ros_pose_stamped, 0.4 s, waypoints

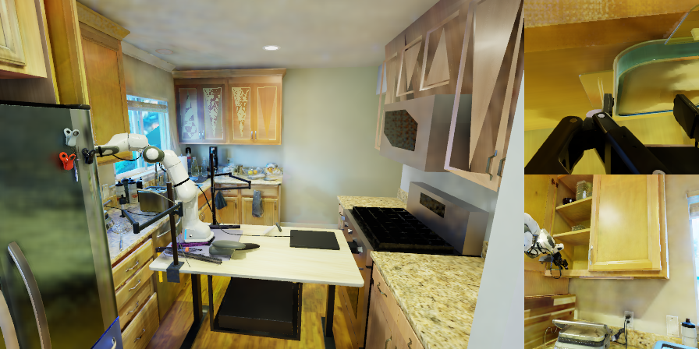R 759 354 532, 75 4 -66, 5 99 11, 56. Camera -694 1546 772, 12 -97 -20, -99 -12 0
pose: {position: {x: 0.7588, y: 0.3538, z: 0.5322}, orientation: {x: 0.046, y: 0.909, z: 0.041, w: 0.411}}
gripper: {position: 0.0557}

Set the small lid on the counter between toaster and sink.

pose: {position: {x: 0.7576, y: 0.3699, z: 0.5290}, orientation: {x: 0.050, y: 0.906, z: 0.044, w: 0.419}}
gripper: {position: 0.0546}
